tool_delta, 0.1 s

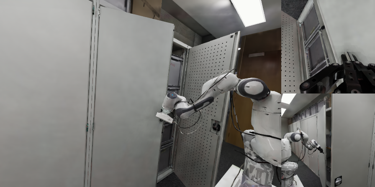R 225 327 990, -4 78 62, -93 -25 26, 0. Camera 835, 1 9 100, 100 -9 0

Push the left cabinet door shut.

R480531540497500511500
